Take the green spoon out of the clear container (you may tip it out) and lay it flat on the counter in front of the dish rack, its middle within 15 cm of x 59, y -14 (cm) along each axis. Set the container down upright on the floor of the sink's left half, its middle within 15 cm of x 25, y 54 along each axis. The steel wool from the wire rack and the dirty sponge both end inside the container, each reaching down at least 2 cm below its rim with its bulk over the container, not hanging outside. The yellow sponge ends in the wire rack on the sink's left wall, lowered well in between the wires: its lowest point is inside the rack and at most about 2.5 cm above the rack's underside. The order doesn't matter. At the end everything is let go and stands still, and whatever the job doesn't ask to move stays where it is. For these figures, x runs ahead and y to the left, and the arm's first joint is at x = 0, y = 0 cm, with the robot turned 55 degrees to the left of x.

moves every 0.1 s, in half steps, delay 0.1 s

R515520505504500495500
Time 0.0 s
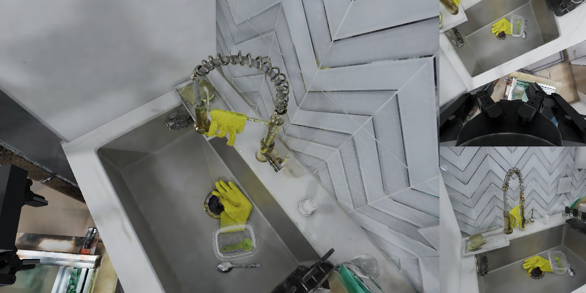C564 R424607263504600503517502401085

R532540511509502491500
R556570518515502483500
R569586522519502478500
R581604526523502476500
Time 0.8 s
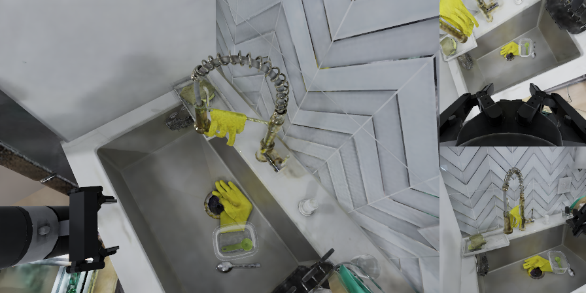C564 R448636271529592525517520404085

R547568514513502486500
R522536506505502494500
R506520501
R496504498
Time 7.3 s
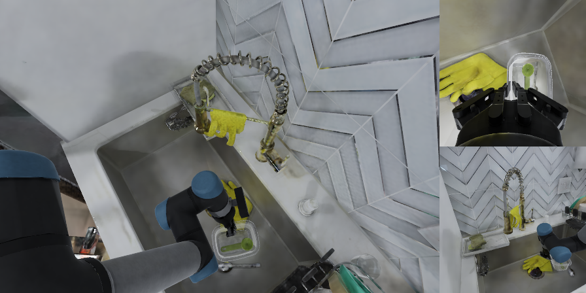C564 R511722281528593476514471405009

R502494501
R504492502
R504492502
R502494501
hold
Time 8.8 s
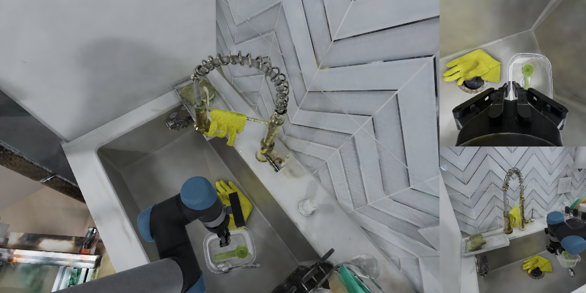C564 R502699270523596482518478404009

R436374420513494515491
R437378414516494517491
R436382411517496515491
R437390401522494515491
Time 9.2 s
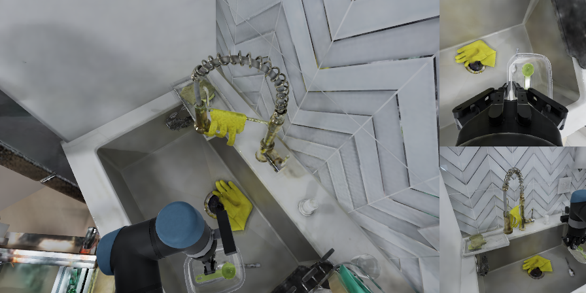C564 R490677255514599492523489403009

R438396394524496514491
R446412381533498514491
R453426371539500512491
R480448357547500509491
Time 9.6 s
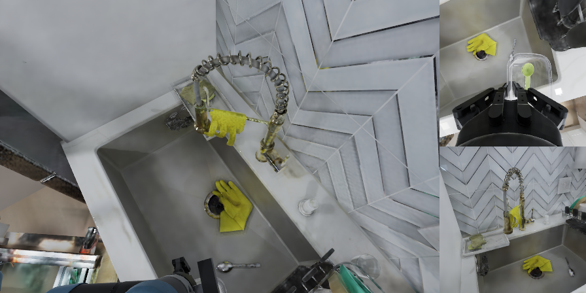C564 R481661237507599508525506403009

R500460352548500506491
R532474351549500504491
R551480353548498501491
R574492360548498501491
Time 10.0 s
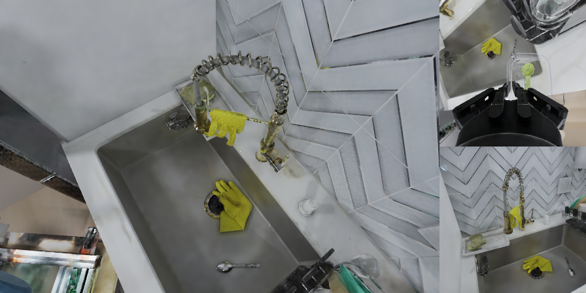C564 R484653207503591542525540412009

R585500365549498499491
R591512384550498502491
R592520398551496505491
R570524418559498515491
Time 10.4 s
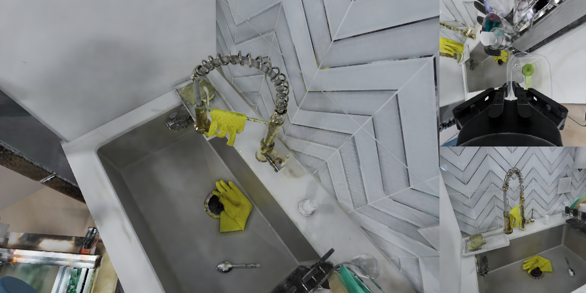C564 R500653184501573568526565429009

R547522430567498523491
R528514442568500529491
R524508445565500527491
R522502450559500524491
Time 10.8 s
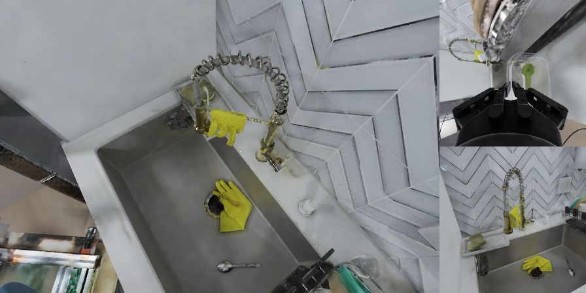C564 R507655173492539592514592462009

R521500452554500522491
R517504459546500520491
R516506463541500517491
R513510468535500515491
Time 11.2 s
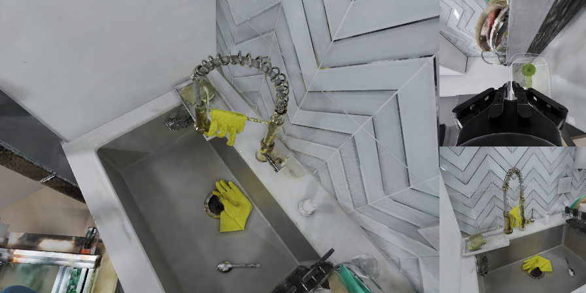C564 R510654165489511599503599489009

R512510470533500514491
R508512475530500512491
R507510477526500510491
R503510488514500507491
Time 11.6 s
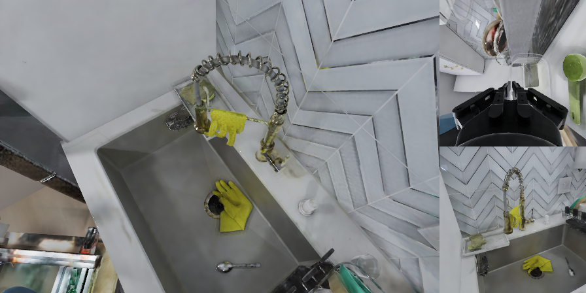C564 R512655160490488599494599511009

R503508495507500503491
R499508502
R500506500
R499506502
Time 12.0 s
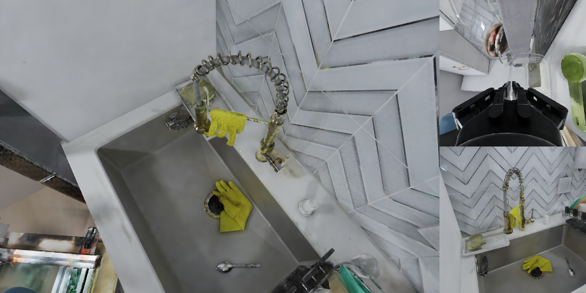C564 R513655159490486598493599514009

R499506502
R497506501
R499504502
hold
hold
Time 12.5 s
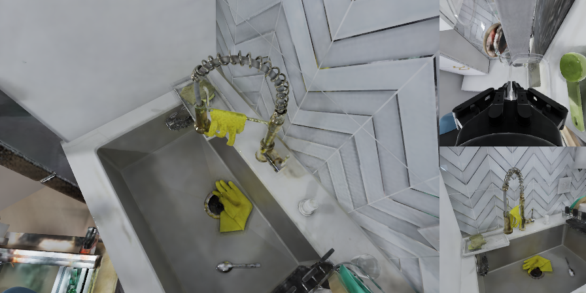C564 R512655159490485598493599514009

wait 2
R495498511488500497491
R491496522476500491491
R482488542453500482491
R478482554441498476491
R448470566434488462491
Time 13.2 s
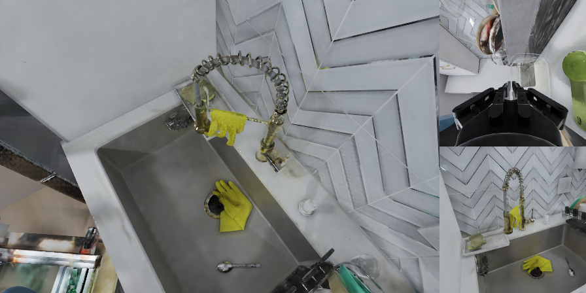C564 R509655165489510599502599490009

R426462566437478452491
R389456573445460440491
R375454575450448434491
R371466593458434426491
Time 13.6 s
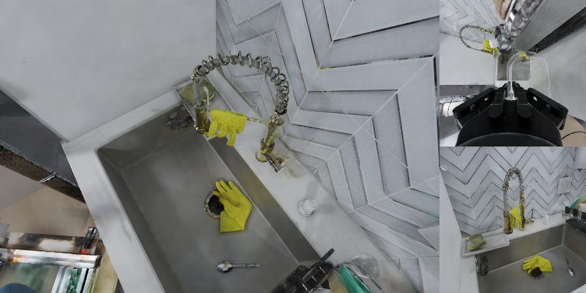C564 R492649178480549585540583461009

R380480606462428422491
R407498628472422420491
R429508639478418421491
R458522651487414430491
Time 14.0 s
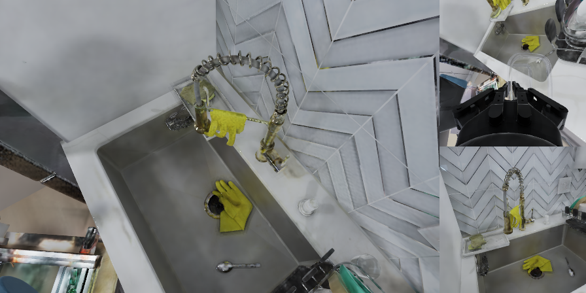C564 R474648197476573564584549475009

R474528656491414436491
R486542658499412446491
R489552657501412452491
R492568649505412462491
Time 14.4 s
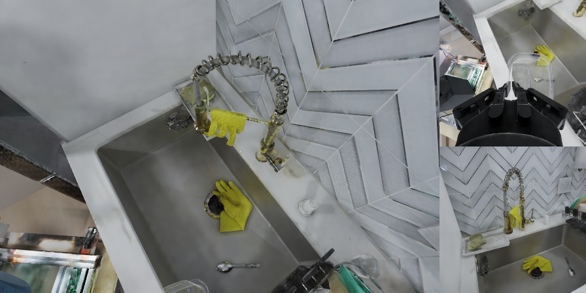C564 R469656229476585547594509532009

R491576647506414469491
R490586640509414478491
R490590637508414479491
R491596633510414480491
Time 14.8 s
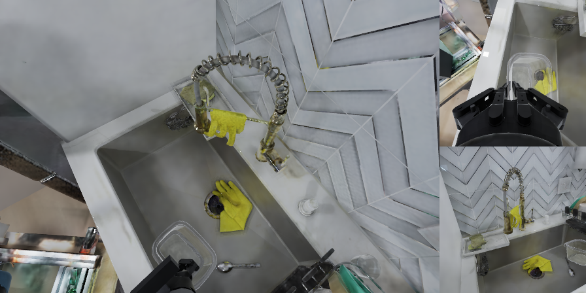C564 R468669252469588537568493573009

R491598633511414481491
R492602632512414484491
R492604627511412486491
R494610624511414486491
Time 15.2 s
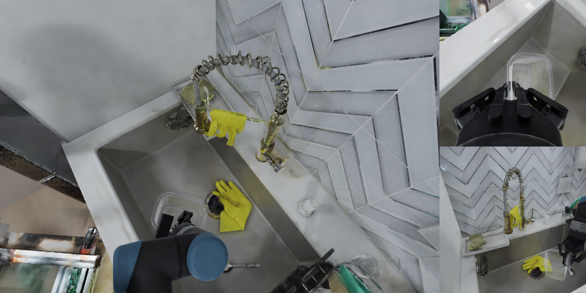C564 R465690279462590522512481597009

R493614621511416486491
R495618613511422486491
R494622606511424487491
R497610581509440491491
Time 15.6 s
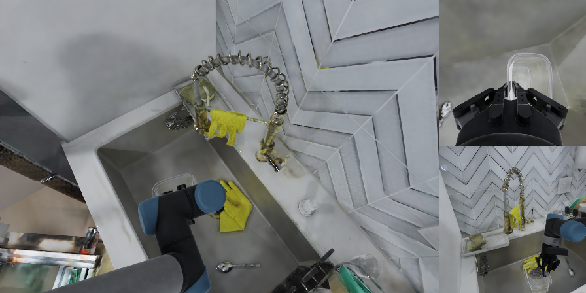C564 R464712300461592508461476589009

R498598559505454494491
R500570531502476496491
R500554518502488496491
R501536507
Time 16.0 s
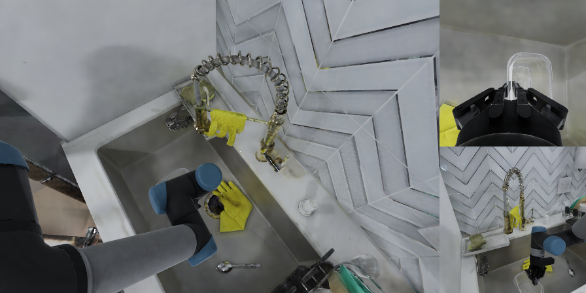C564 R463727308463593503443475579009

R503530504
R501516503
R502506501
hold
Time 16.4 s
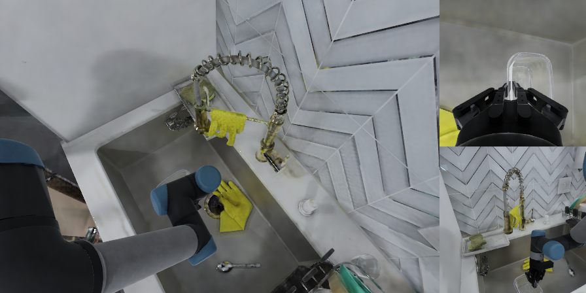C564 R463731308463593503443475578009

hold
R502500501500500500529
R502498501500500500529
R502498501500500500529
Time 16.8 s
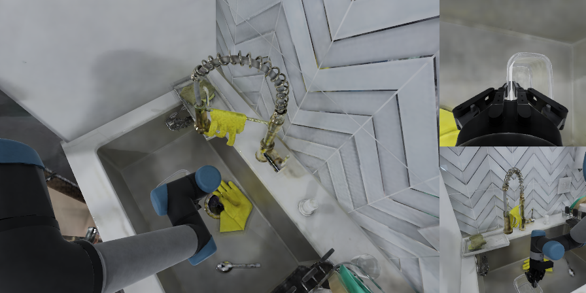C564 R463731308463593503443475578019

R502498501500500500519
R506484501500500500508
R512470499
R521444499
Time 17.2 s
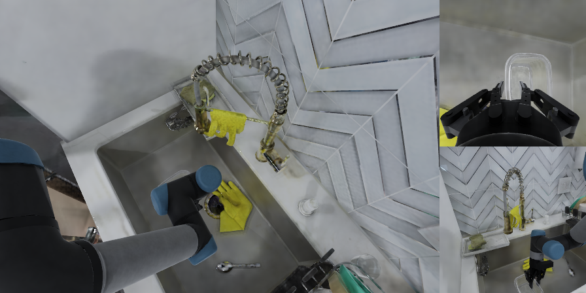C564 R464730308463593503443475578038

R525428499
R526416501
R522414500
R518430500
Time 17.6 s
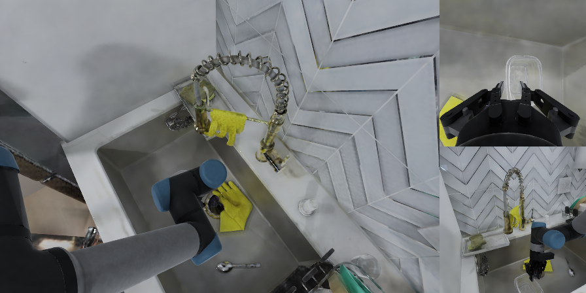C564 R467716308463593503443475578038

R513446500
R509470500
R506482501
R504492500
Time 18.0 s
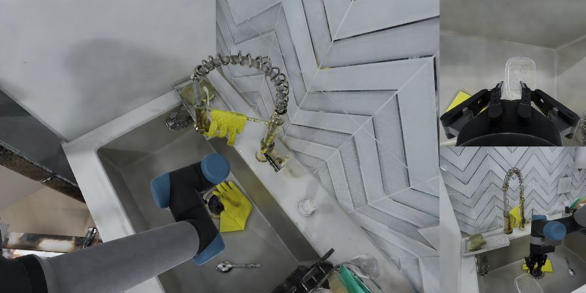C564 R469710308463593503443475578038

R504494500
R504494500
R503496499
R502496501
hold
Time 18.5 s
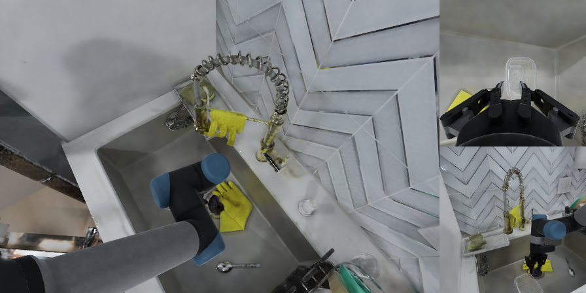C564 R469709308463593503443475578038

hold
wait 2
R497488516510502494500
R494476535518502486500
R489452570535506473500
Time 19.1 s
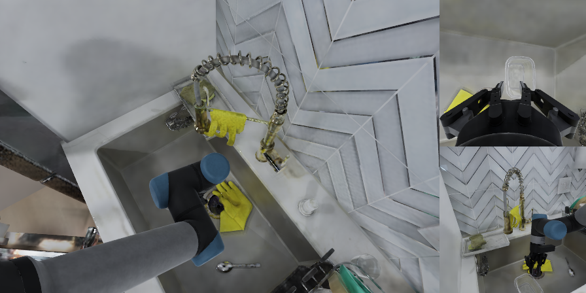C564 R469708309465594506443474578038

R484438592546510464500
R479418618561512456514
R477408631565514452514
R474400641570514447524
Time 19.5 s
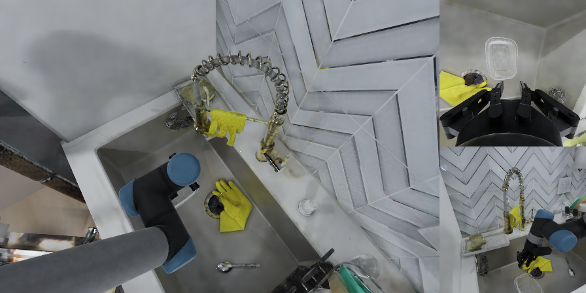C564 R466694330493591542439463570051

R475400639570514447513
R478402638570510447523
R479406636570510447513
R496412633564514440521
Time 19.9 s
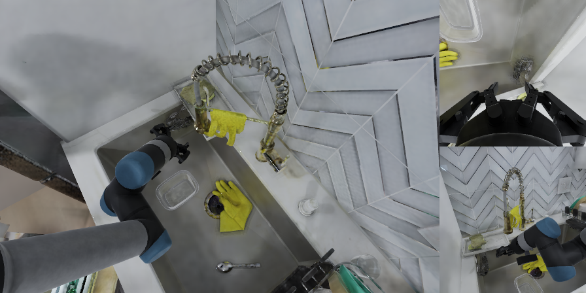C564 R463674355526559576430457557075

R509420629558518435510
R522456602531530440509
R520492574508542451500
R513516542494540471500
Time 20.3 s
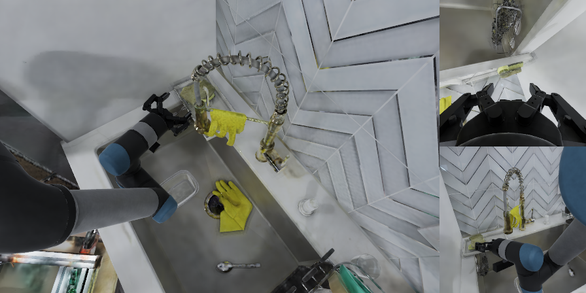C564 R467663375556524579426472561085

R506516529494530480500
R500516513497514492500
R497514505497506496500
R496512500
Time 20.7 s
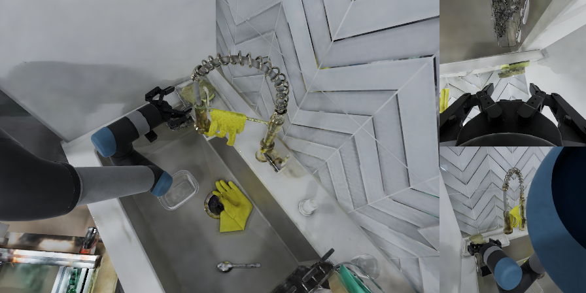C564 R468664378568520570433479571085

R497510501
R497508501
R497508501
R498506499
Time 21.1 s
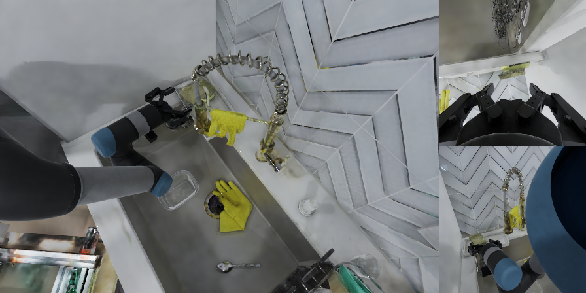C564 R468664378568520570433480571085

R498504499
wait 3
R513508515493498505500
R527514531485498508500
R542516547479498512500
R547512549477498511500
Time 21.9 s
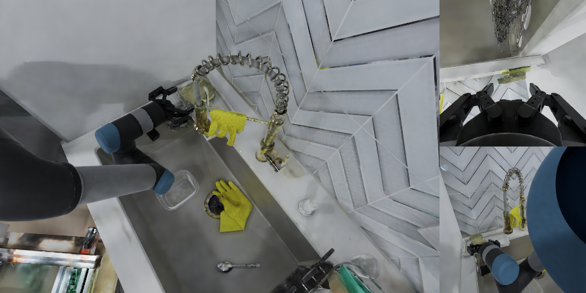C564 R471668383566529569433482572085

R546512547477498511500
R543512541477498511500
R533512529482498509500
R525510521486498506500
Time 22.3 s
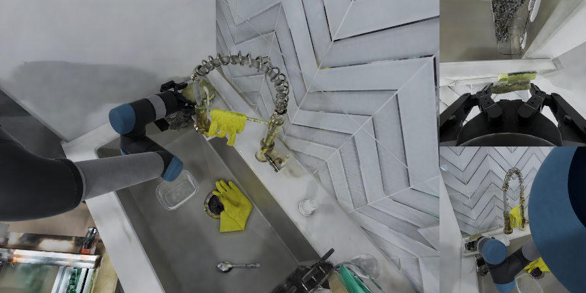C564 R478672390563543565433488573085

R515502510493500501460
R509498504497500501460
R504496500500500500460
R502496501500500500460
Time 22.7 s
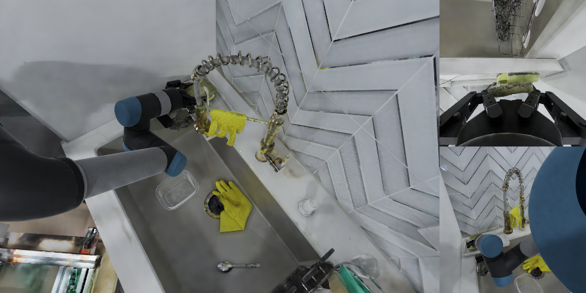C564 R480673392561547563433490573061

R503496499500500500460
R503496499500500500460
R502496501500500500460
R502494501
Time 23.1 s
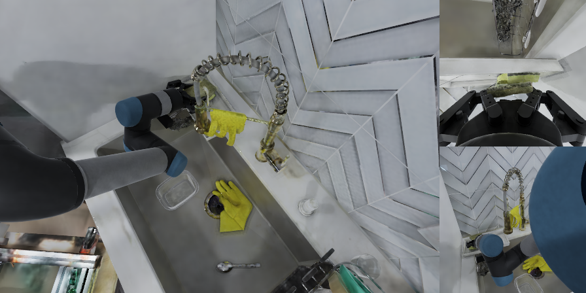C564 R480673392561547563433490573061

R502494501
hold
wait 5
R498492499507500495490
R498484499513500491490
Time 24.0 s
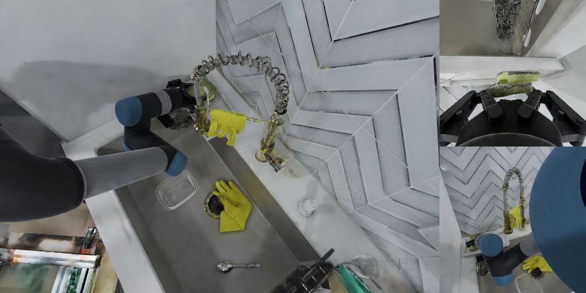C564 R480672392562546563433490573061

R497480496519502487490
R497484496521502488490
R495488496521502488490
R495492497516500490490
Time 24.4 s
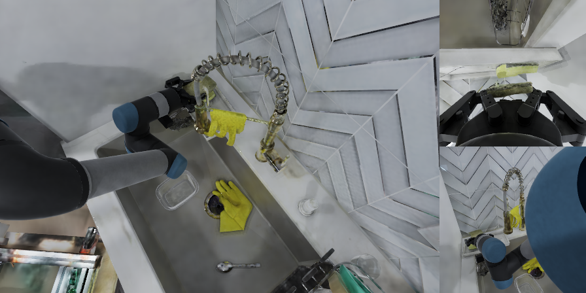C564 R480667392566534568432486572061

R496500498509500495490
R498508499
R498512499
R498514499
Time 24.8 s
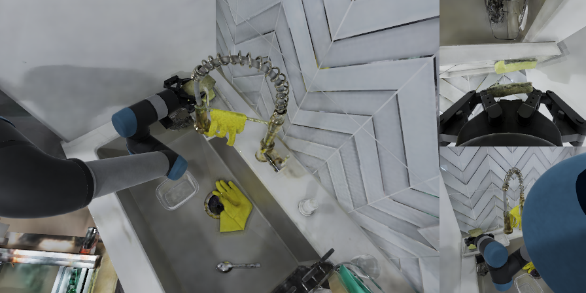C564 R480665392567527569432484571061

R498512499
R500510500
R500504500
hold
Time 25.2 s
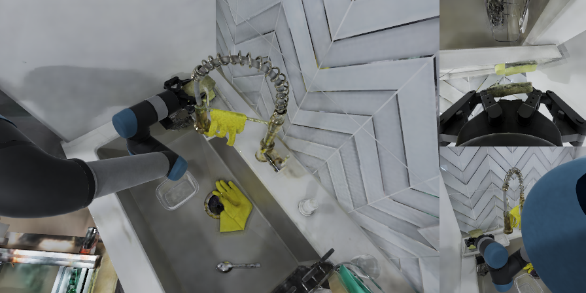C564 R480666391567528569432484572061

hold
hold
R486498482500494500490
R472494466501486503490
R447490430501470507490
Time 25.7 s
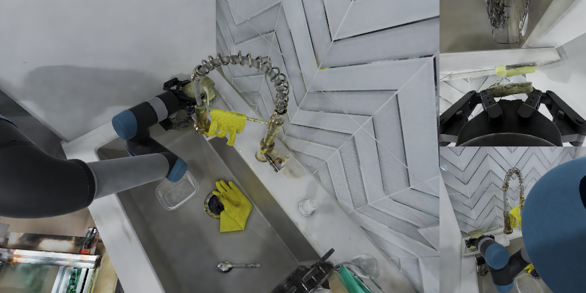C564 R478667390565528571430484570061

R433484408501460512490
R426492373491456518490
R428500359483460521490
R439526346466478524490
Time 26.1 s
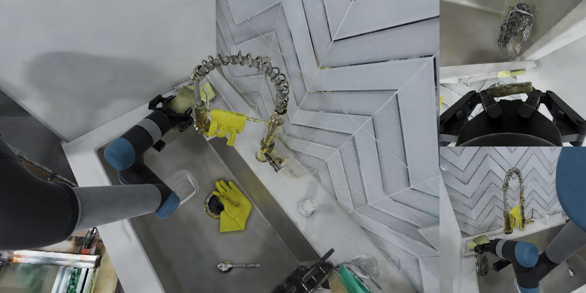C564 R466667372543535583418478552061

R449546349457496526490
R470576355440514529490
R485594360432522531490
R500610367420526537490
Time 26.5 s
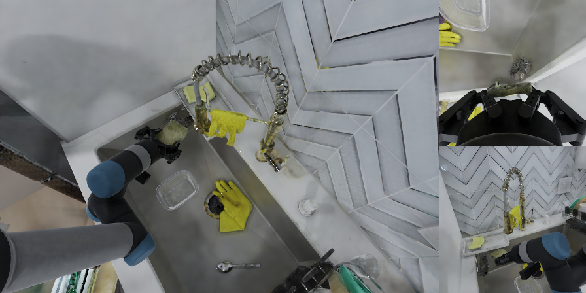C564 R457681341532571563422481560060

R504614371418526541490
R507608393428522539490
R509600413442518532490
R509574444463512522490
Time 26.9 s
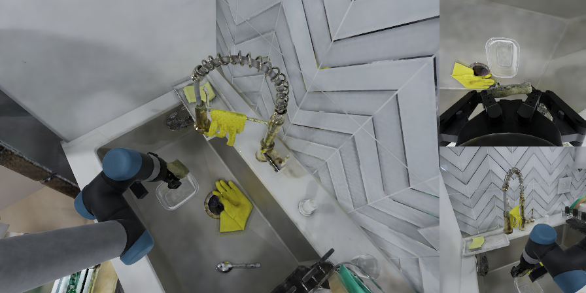C564 R457702320516597519435496576060

R507556463475508515490
R503526484490502506490
R503512495
hold
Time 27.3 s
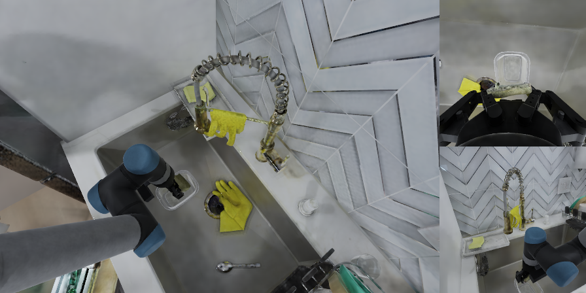C564 R457709316510599509437500578060

hold
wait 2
R501516498
R501534498
R503554499
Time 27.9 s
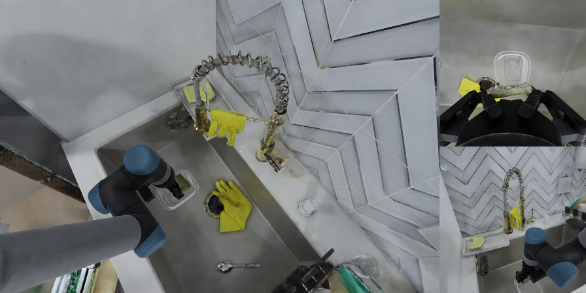C564 R457712316510599509437500578060

R504562502
R504562502
R504556502
R504546502
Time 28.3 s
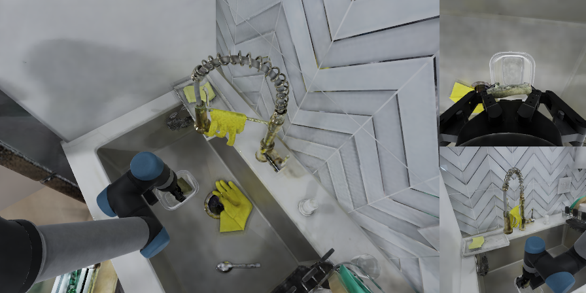C564 R458722316510599509438500578060

R505540503
R504524502
R502510501
hold
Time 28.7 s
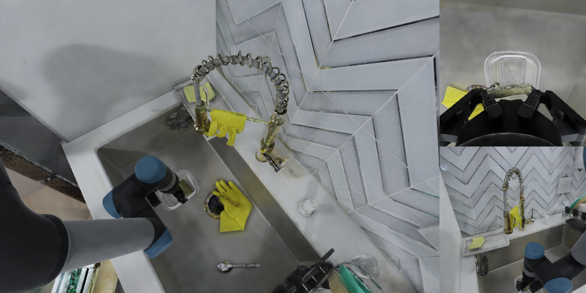C564 R458728316510599509438500578060

hold
R502500501498500499514
R500498500498500499507
R500496500500500500507
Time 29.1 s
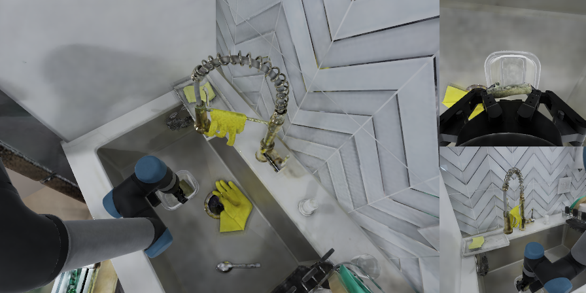C564 R459728317511599508438500578064

R498494499
R501484503
R502476501
R502466501500500500508
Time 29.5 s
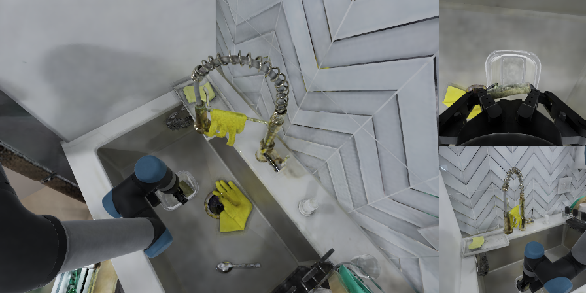C564 R458726316510599509438500578067

R500460500500500500508
R499448502501500498518
R499442502501500498510
R499436502500500500509
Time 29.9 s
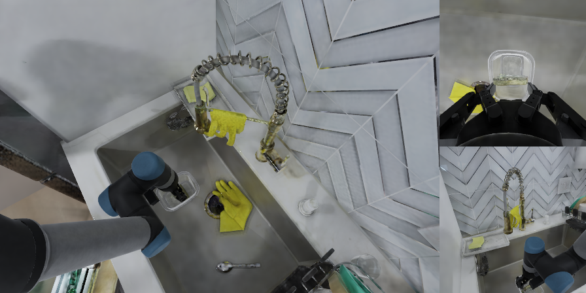C564 R458718316511599509438500578085

R502434501
R500456500
R500478500
R500496500
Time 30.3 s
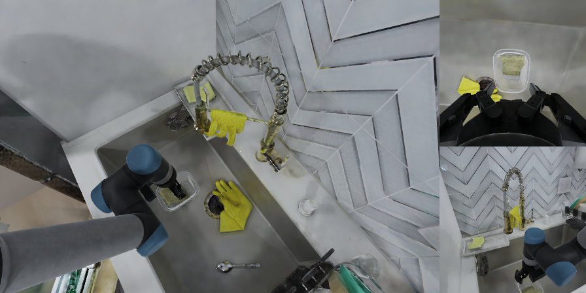C564 R458711316510599509438500578085

R500496500
R499496502
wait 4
R502484514507502499500
R505470527514504498500
R510450562533508496491
R515444589547512494491
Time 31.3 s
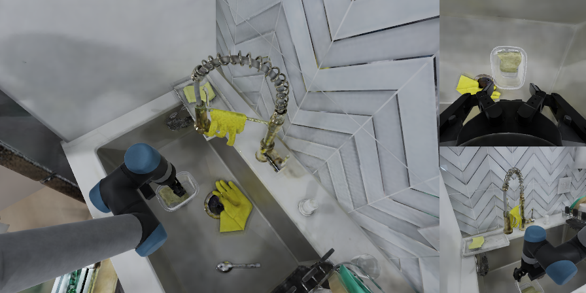C564 R459706321512598517439494579084

R520438625563516493479
R522438639570518494486
R517448653571518492476
R512458655566518492488
